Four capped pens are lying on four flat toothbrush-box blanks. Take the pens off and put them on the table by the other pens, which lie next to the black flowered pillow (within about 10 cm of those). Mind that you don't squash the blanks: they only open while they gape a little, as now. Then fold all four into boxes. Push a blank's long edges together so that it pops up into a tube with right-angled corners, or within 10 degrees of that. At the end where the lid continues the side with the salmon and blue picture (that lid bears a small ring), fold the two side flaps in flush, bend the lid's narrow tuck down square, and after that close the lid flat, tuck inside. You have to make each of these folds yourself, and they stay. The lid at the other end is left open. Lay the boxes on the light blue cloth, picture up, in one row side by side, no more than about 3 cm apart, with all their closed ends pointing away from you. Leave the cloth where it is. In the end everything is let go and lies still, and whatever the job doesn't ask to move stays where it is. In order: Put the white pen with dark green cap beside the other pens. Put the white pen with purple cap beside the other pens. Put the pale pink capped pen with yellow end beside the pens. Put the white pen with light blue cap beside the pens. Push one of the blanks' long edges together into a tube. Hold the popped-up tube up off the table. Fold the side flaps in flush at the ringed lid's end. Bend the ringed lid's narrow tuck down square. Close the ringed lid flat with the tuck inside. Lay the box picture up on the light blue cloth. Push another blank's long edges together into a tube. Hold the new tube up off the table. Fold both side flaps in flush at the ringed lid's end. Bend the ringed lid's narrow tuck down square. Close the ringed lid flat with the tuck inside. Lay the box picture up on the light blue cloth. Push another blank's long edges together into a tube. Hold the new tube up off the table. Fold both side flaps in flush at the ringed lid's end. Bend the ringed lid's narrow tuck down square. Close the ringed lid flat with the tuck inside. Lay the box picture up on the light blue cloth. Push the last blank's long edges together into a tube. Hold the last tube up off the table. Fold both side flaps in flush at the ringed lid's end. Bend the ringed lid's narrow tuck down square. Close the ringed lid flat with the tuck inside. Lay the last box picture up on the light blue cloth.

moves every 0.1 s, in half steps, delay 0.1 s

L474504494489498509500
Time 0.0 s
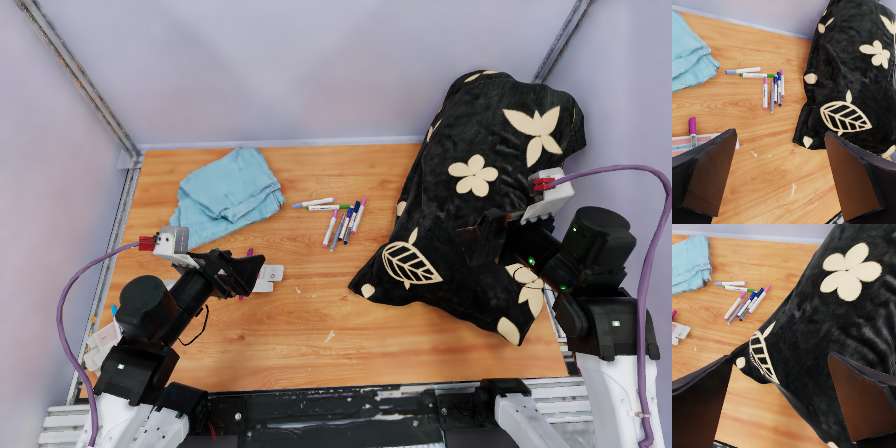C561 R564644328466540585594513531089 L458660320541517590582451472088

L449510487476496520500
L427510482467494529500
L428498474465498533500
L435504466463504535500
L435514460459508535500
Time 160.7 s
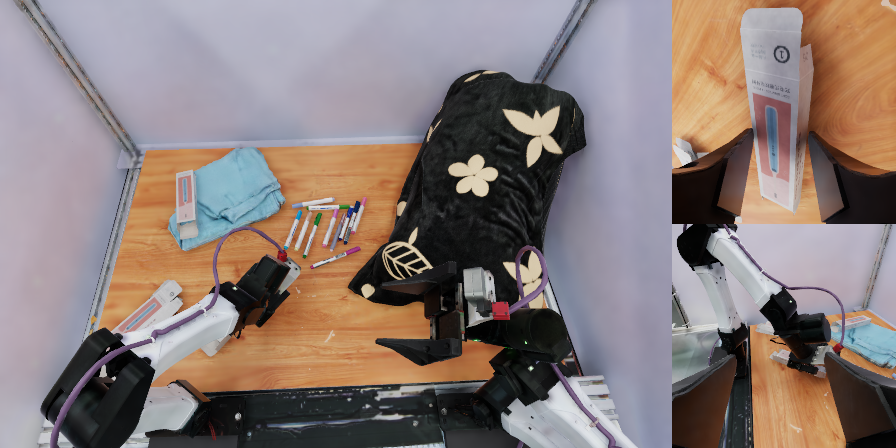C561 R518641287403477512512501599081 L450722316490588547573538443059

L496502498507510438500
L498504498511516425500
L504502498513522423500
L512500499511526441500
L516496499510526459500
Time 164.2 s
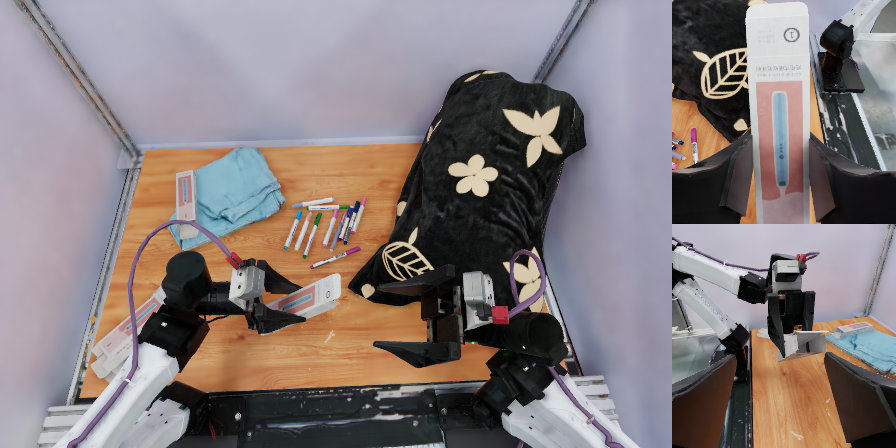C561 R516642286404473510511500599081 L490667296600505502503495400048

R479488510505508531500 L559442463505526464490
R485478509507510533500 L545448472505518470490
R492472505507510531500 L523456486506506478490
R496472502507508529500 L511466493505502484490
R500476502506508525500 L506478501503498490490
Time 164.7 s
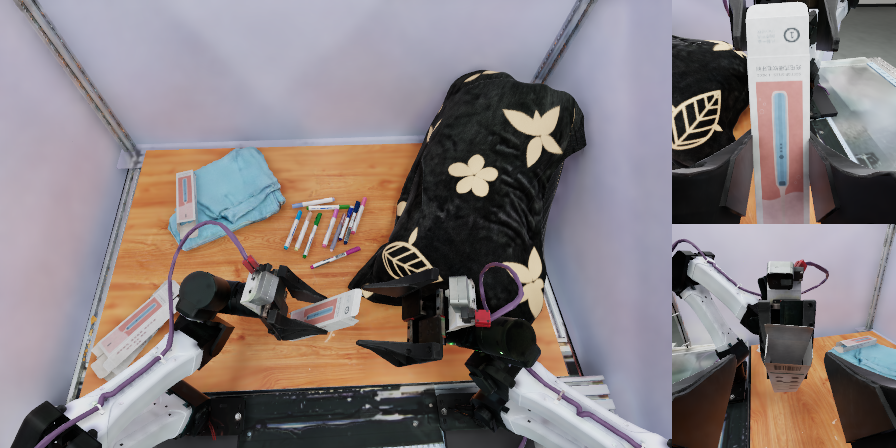C561 R511643287408462511511501599081 L499661290598490486486497401048

R502482502504506520500 L504488502499496494490
R506486503501506514500 L506494505496496496490
R506490501501504510500 L506496505496496496490
R506494501499504508500 L506496505496496496490
R504498500497502506500 L503498506496496498490
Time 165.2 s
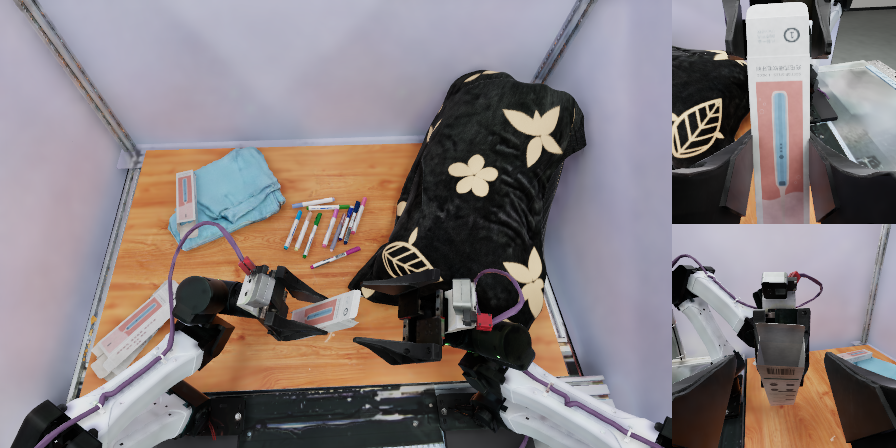C561 R510641288412455511513499599081 L499659289598487485485499401048

L503498506
L501498506
L502500504
hold
R498504500
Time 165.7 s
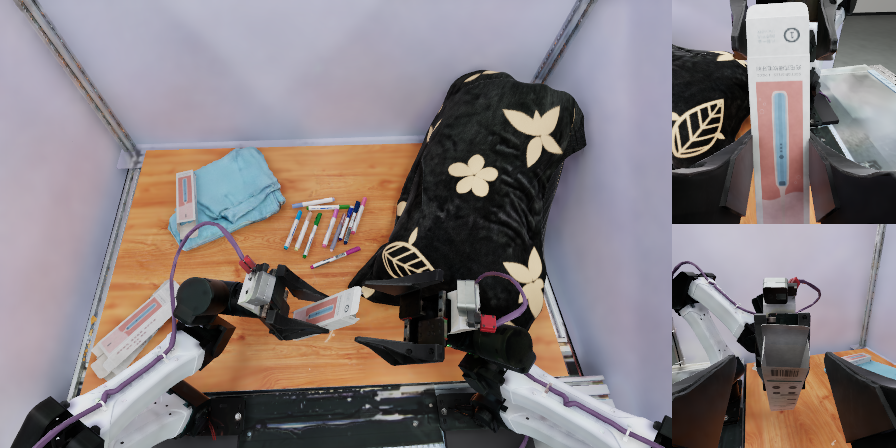C561 R511641288413452513514500599081 L500658290598486487487498401048

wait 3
R493496507496498496491
R486490517491496493491
R486490517491496493483
R489488513495496493489
R493492505498496496483
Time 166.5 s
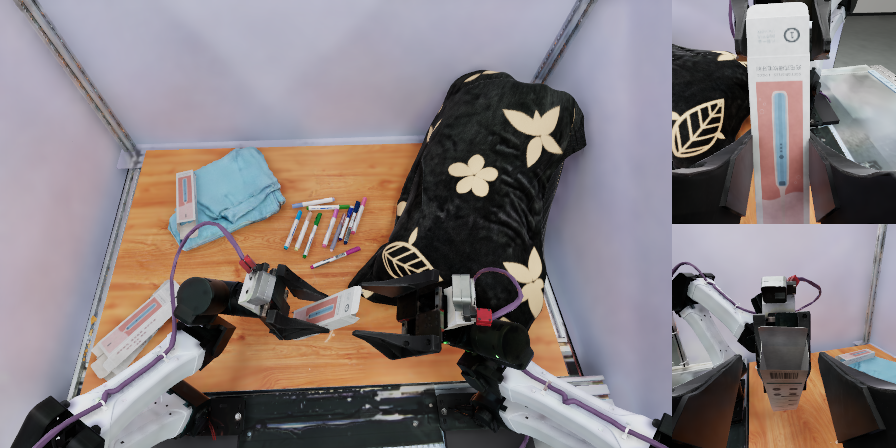C561 R510641289412454514513504599066 L500659290598486487487497401048

R496492502500496496490
R496492502502496496486
R496490500502496498492
R496492500502498498487
R496494500502498500490
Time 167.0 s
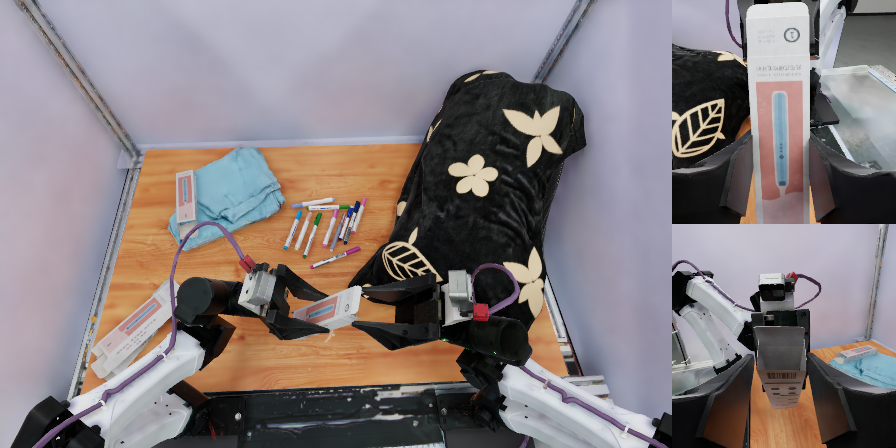C561 R509641289411456514513505599047 L500659290598486487487497401048

R496494500502498500483
R496494502502498500483
R496494502502498500475
R496494502502498500475
R496494500502498498466
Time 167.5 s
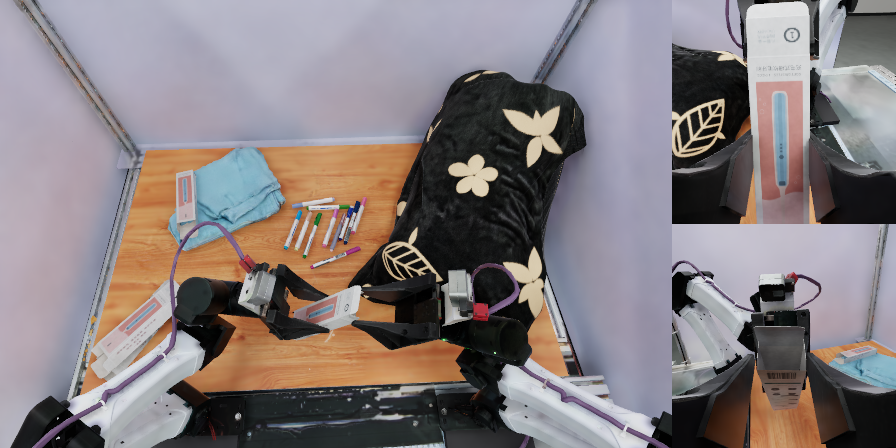C561 R509641290412455513513505599047 L500658290598486487487497401048

R496496498502498498466
R496498498502498498466
R496498498
hold
hold
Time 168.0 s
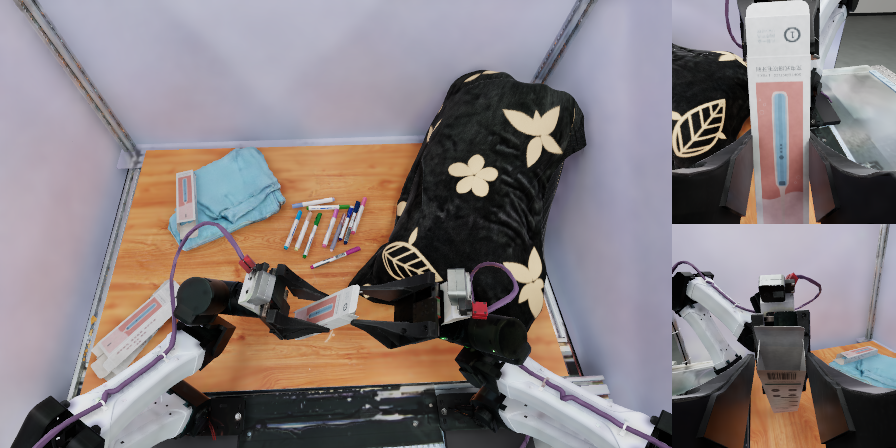C561 R509640290411456513512505599047 L500658290598486488487498401048

hold
hold
hold
R500500500502500500516
R500500502502502500516
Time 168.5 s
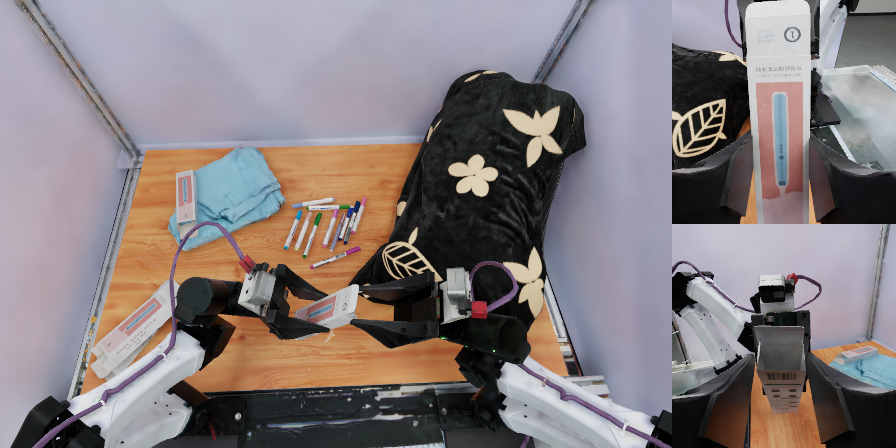C561 R508640290411456513512505599047 L500658290598486488487498401048

R500500500502502500515
L500496502
L500496502
L500494502
L500494502
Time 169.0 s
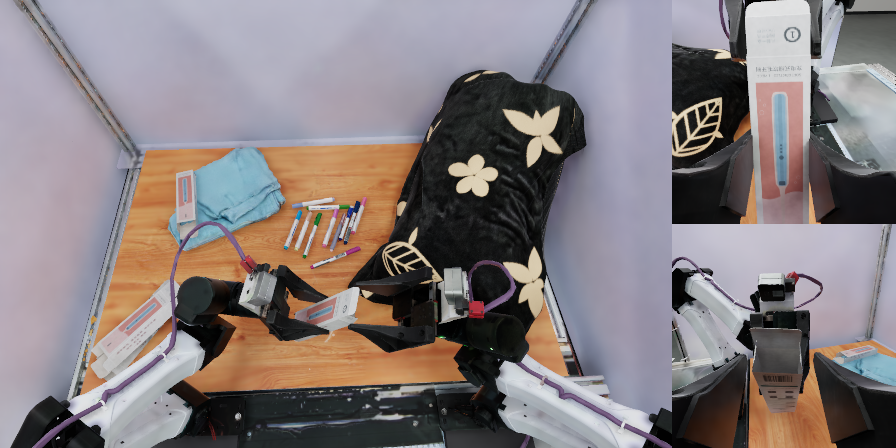C561 R508641290411457512512504599061 L500659289598487486486497401048

R502498500498500498500 L500494502
R502494502 L500496502
R502488502499500494500 L500496502
R500484502501500494500 L500496502
R500488502501500494500 L500496502
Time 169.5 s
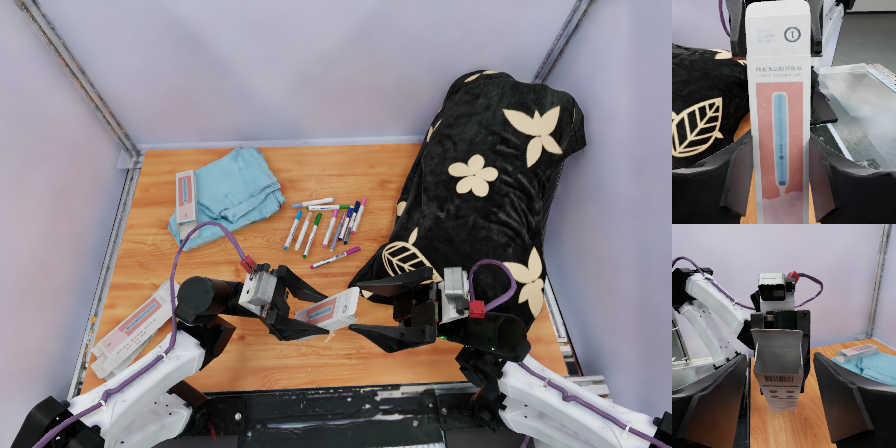C561 R508640290410458513512504599061 L500659290598487486486497401048

L500496502
R498506502 L500496502
R498504502 L500496502
L500496502
L500496502
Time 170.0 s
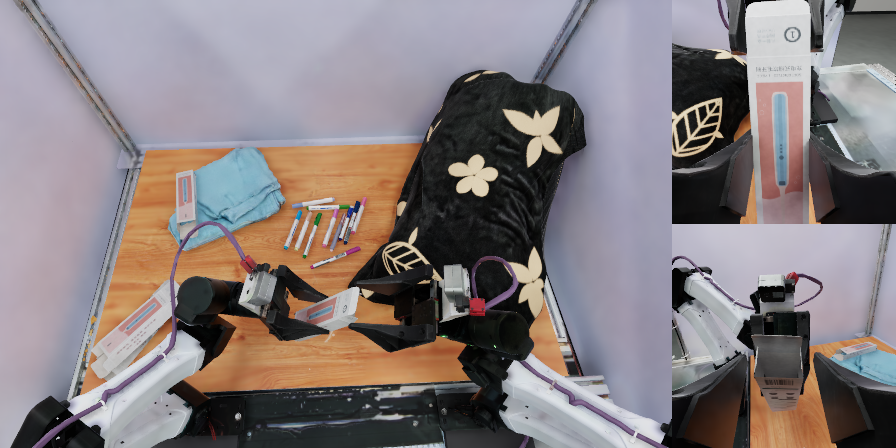C561 R508639290409460513512504599061 L500659290598487486486497401048

hold
hold
hold
hold
R502500500500502500491
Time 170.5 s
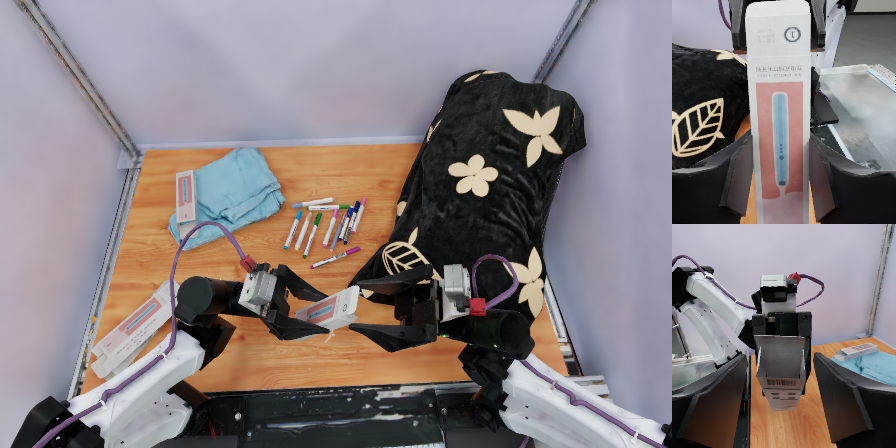C561 R508639290409460512511503599061 L500659290598487487487497401048

R504500498498502502491
R504500498498502502485
R504500498498502502491
R502502500498502502494
R502504500
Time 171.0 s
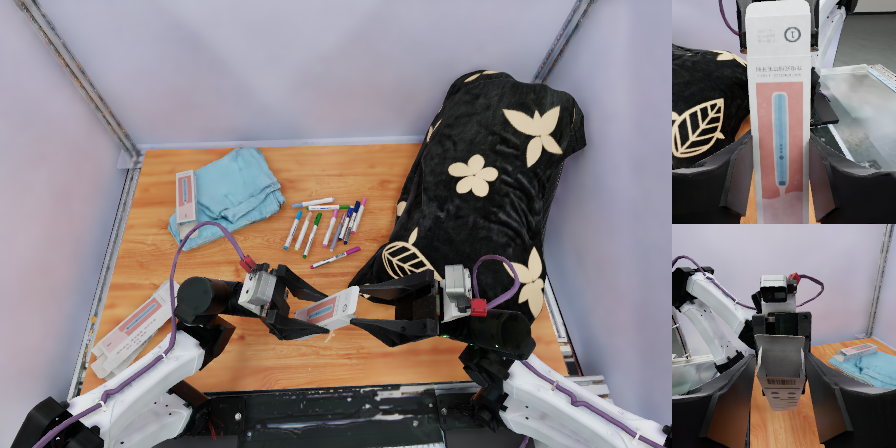C561 R508639289409460512511503599045 L500659290598487487487497401048

R502504502
R502504502
R502504502498502500491
R502504502498502500491
R502506502498502500494
R500508502
R498510502
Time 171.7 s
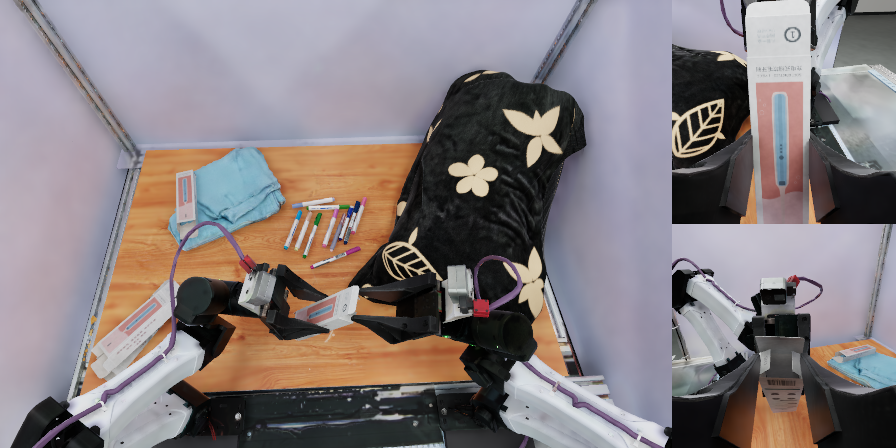C561 R509638290410459512512503599036 L500658290598486487487498401048

R498510502
R498510502498500498492
R498508502498500498492
R496508500498500500486
R496508500500500500491
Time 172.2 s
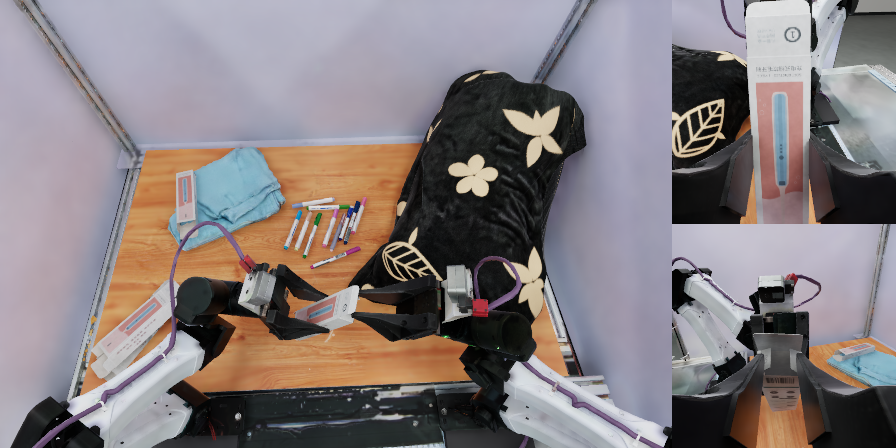C561 R509639290410459513513504599027 L500658290598486487487498401048

R496506500500500500486
R496502496502498500491
R496498496504498502494
R496500496
R496498496
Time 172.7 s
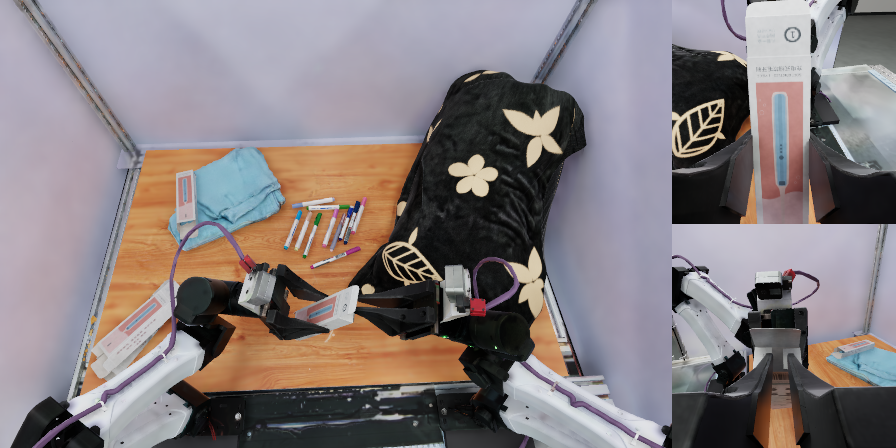C561 R508640290409460515514505599012 L500658290598486487487498401048

R499496494
R499492494
R499492494
R501492494
R500494498
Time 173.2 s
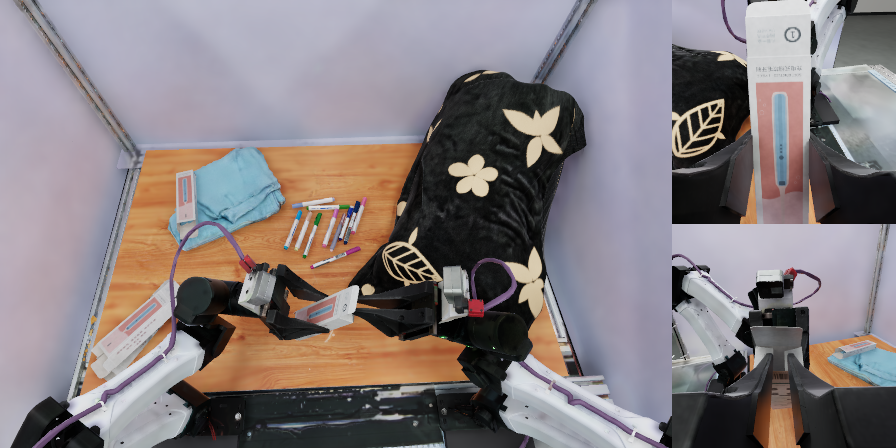C561 R508640290410460514513504599012 L500658290598486487487498401048

hold
hold
hold
hold
hold
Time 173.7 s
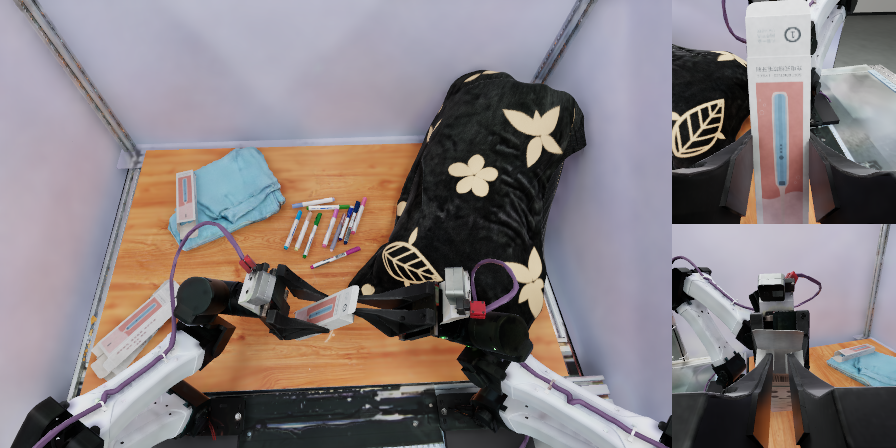C561 R508640290410458513513503599012 L500658290598486487487498401048

R502496498
R506490499
R510484499492500495500
R514482501485502491500
R518474500458504480506
R520466502432510470506
R517476510405514457509
R513504515386518448505
